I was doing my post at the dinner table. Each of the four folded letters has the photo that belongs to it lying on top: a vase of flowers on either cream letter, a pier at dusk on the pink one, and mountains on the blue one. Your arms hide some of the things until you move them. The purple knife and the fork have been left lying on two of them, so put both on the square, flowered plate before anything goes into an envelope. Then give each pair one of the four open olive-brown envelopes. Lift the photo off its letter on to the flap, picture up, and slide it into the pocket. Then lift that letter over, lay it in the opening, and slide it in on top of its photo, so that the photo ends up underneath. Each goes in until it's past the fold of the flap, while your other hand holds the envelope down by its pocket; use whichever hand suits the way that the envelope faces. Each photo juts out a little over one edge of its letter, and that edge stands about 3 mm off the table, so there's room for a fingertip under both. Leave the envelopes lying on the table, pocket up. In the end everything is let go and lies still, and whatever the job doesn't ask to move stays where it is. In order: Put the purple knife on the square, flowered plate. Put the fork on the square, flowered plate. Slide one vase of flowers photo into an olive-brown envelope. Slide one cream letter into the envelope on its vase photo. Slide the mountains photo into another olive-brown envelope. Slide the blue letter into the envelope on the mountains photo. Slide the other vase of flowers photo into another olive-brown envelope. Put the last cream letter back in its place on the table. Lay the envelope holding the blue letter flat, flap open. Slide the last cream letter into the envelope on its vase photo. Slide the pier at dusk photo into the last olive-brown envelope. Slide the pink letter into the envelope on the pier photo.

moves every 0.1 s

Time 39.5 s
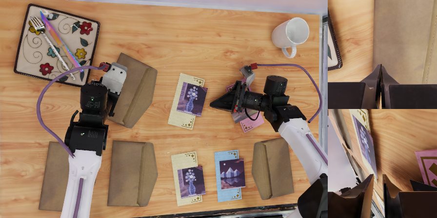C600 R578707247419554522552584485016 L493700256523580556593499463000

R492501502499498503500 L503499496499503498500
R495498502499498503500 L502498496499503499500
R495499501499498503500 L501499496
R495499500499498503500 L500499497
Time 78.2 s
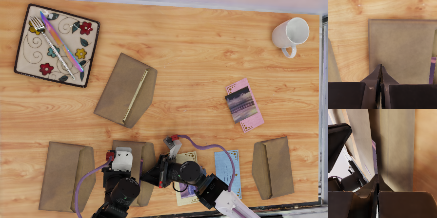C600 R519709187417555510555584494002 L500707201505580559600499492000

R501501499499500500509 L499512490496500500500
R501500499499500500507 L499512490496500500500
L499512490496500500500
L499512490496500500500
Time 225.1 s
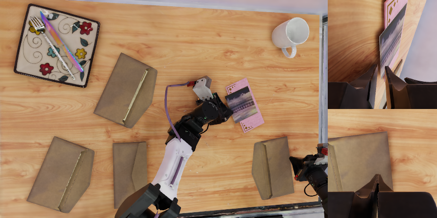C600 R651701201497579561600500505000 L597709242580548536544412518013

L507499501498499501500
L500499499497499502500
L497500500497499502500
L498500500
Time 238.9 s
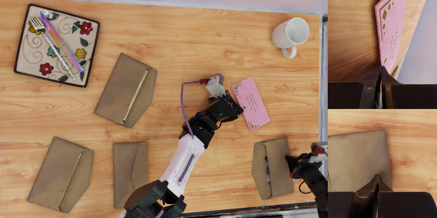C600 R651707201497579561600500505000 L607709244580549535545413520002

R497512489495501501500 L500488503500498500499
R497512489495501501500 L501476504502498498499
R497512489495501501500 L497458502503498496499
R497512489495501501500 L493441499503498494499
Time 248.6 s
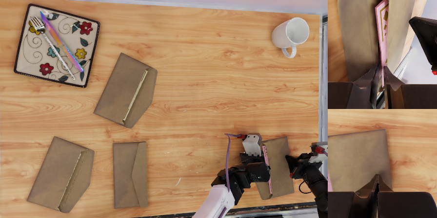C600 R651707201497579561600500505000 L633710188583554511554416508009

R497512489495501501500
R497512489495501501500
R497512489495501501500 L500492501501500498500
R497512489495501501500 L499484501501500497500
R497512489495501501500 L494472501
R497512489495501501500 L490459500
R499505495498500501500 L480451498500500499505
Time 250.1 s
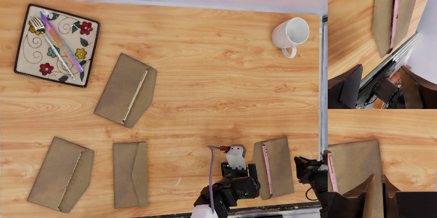C600 R653694202504571570599491504016 L610698180577563509562422511060

R494476497493500506517 L502456505503501488500
R495474499493500506527 L508459508504501488500
R494475497493500507516 L509464507503501489500
R494476499493500507526 L509465507503501489500
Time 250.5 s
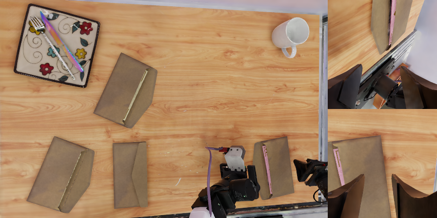C600 R652689201501577564600496504046 L609696180578562509561422510060

R495475501495500506516 L509465507503501489500
R496478502497500505512 L509466507503500489500
R496483502499500503500 L508470506503500491500
R495487502 L507479503502500494500
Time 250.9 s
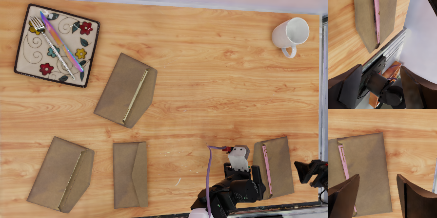C600 R652686200498580560600499504059 L610688182583555510555417508060

R496489503 L505491501501500497500
R498488505 L503499501
R498487506503500501500 L502502500
R499488507503500501500 L502502500
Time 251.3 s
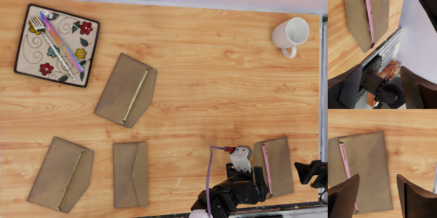C600 R652685200498580560600499504059 L611686182584553511553415507060

R498491505503500501500 L501503500
R498496503 L500504500
R497499501 L499506500
R497499501 L499507500
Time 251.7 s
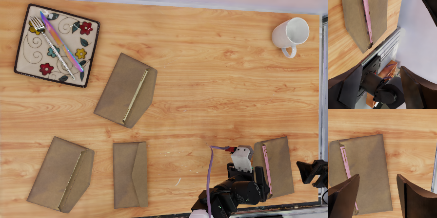C600 R652684201498579561600500503059 L611685182584553511552415507060

R497499501 L499506500
R498499500 L499506500
L499506500
L499506500
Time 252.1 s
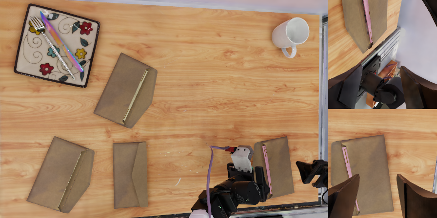C600 R652683201497579561600501504059 L611685182584553511552415507060

L499506500
L499506500
L499506500
L499506500
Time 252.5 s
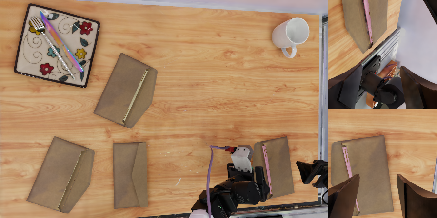C600 R651683201497579562600501504059 L611686182584553511553415507060

L499505500
L499504500
L499502500
hold
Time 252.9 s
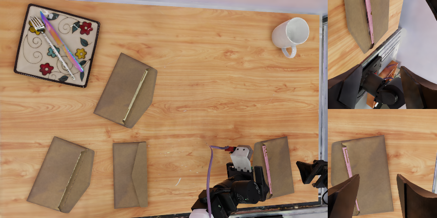C600 R651683201497579562600501504059 L611687182584553511553415507060

hold
hold
hold
hold
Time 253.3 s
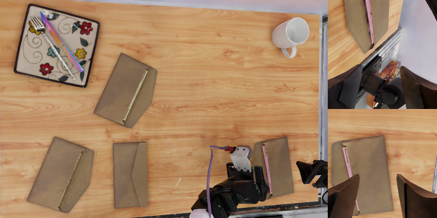C600 R651683201497579562600501504059 L611687182584553511553415507060

done
